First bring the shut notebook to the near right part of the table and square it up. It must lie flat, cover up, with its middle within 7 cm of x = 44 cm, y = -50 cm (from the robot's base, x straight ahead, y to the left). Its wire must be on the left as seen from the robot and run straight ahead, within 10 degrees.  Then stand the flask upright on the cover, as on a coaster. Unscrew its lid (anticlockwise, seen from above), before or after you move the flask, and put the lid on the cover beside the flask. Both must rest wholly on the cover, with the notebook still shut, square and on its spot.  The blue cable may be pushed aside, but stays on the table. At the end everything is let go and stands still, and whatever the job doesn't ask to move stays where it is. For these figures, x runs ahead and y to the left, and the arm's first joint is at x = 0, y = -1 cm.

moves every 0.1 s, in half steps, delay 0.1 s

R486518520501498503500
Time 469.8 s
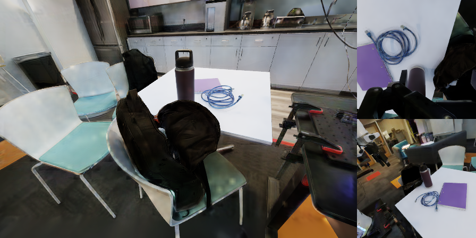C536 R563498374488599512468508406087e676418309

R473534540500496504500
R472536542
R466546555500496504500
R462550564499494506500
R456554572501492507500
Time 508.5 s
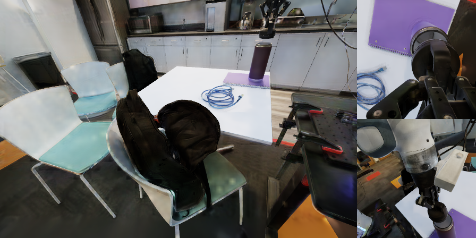C536 R615522468500600500598500481021e634417356

hold
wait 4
R481494522
R461488542
R444486565
R433492579
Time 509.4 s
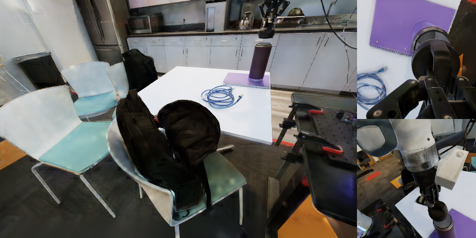C536 R613521469500600500598500481021e633417357

R434500582
R430516585
R428528586
R431534583e470566590
R435552576e475570588
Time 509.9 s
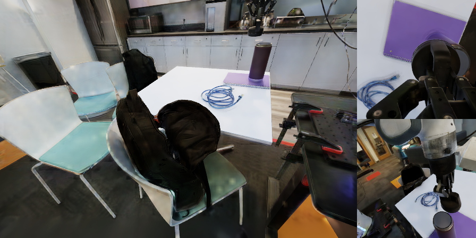C536 R603520480500600501598500482021e628423366

R443568571
R460572563
R471586553
R475594546
R479592541
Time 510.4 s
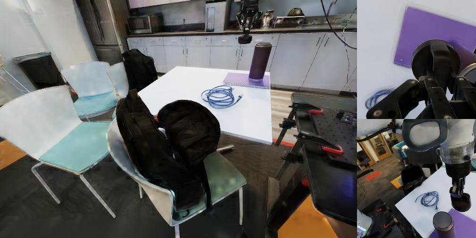C536 R594531488500600499598500481021e625432377

R481596537e499554550
R483600532e503554550
R487594529
R492598527
R492602523
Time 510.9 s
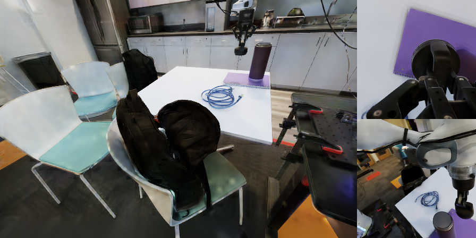C536 R592547491500600498598500481021e624439384

R491598520
R492602516
R493604515e508554539
R496600514e511554538
R496592514
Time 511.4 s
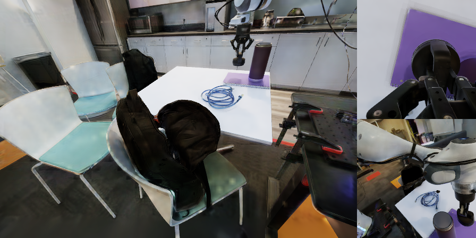C536 R592563491500600498598499481021e624446389

R498580514
R496566514
R493556515
R492548514
R492538516e511532518
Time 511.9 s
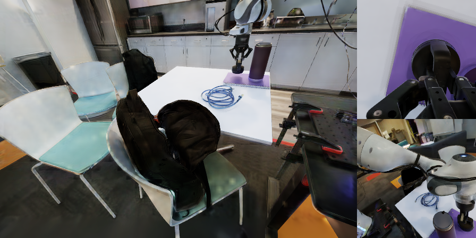C536 R593574491500600498598500481021e625451393

R493534515e515530520
R495534515
R497536516
R495538515
R493540515
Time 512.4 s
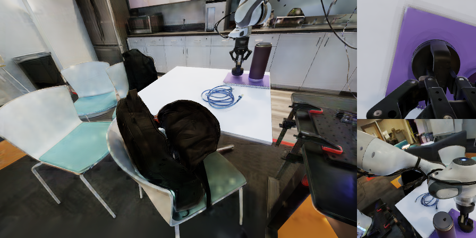C536 R593578491500600498598500481021e627453395

R492534514
R492528514
R493522515
R493520515
R495518511
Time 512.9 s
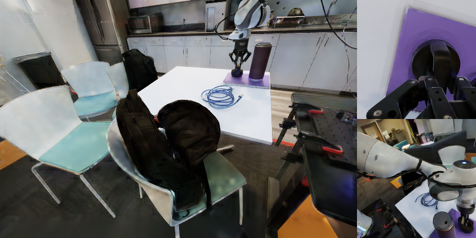C536 R592580492500600499598500481021e627455395

R497514507
R498508504
R497506501
R498506499
R498506499
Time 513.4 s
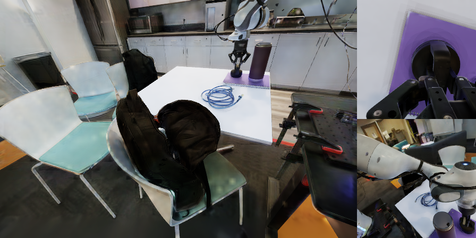C536 R592581493499600499598500481021e627457396

R498506499
R499506497
R499506497
R499506497
R499504497
R499504497
R499504497
R499504497500500500529
R499504497500500500529
R499504497500500500529
R501500498500500500521
R505492498501500498512
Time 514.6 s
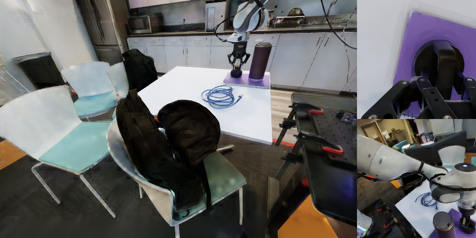C536 R591583493499600500598501481042e627458397

R509490500
R508488502
R508488502
R506488501
R504488500
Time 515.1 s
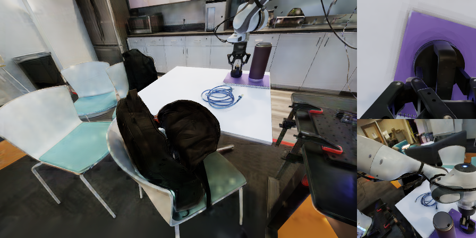C536 R591584493499600500598500481050e626458397

R503488497
R502490496
R501492494
R502470492
R502446492
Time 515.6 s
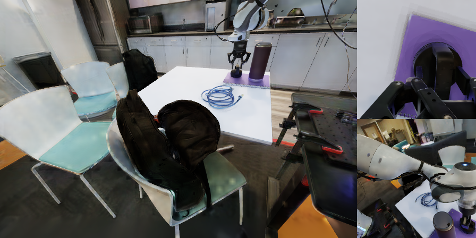C536 R591582494500600501598501481050e627457396

R502404490
R501370487
R500348487
R497338483495500502500e524428458
R490340482494500504500e522436462
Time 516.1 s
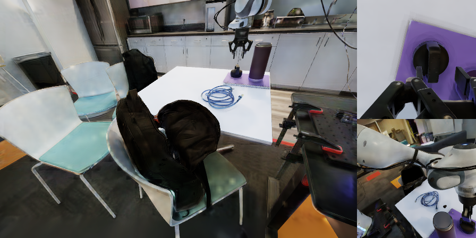C536 R592562496501600503598499481050e627449392

R491346485494500504500
R493366492494500504500
R492386498494500504500
R491432500494500504500
R491470500494500504500
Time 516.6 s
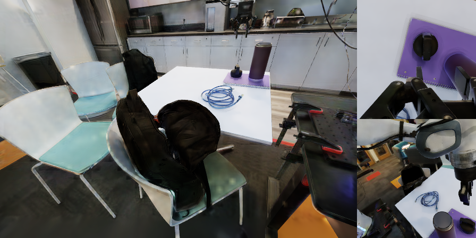C536 R591534495502600502598499481050e629438385

R492496498493500506500
R492508498493500506500
R492508498495500506500
R491508500495500506500
R490506502495500506500
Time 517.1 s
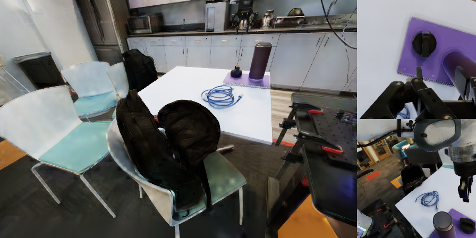C536 R591531495502600501598498481050e630438384

R492506503
R495504506
R496502505
R498500504
hold
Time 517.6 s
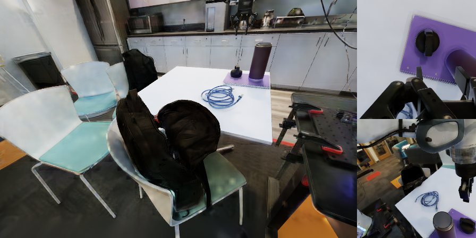C536 R590532495499600499598500480050e630439385

hold
hold
hold
hold
hold
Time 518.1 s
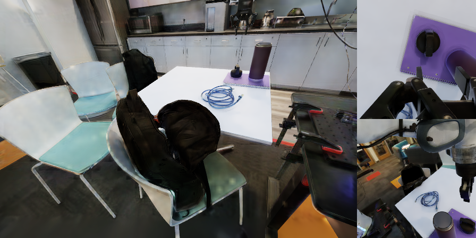C536 R590532495499600499598501481050e630439386

hold
hold
hold
hold
hold
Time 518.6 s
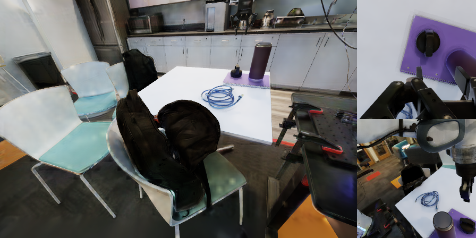C536 R590532495499600499598501481050e630439386

hold
hold
hold
hold
hold
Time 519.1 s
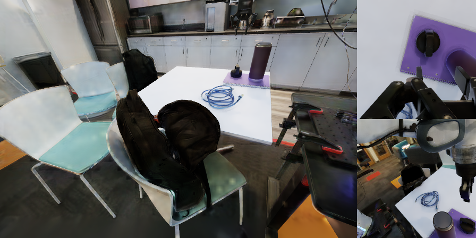C536 R590532495499600499598501481050e630439386

done
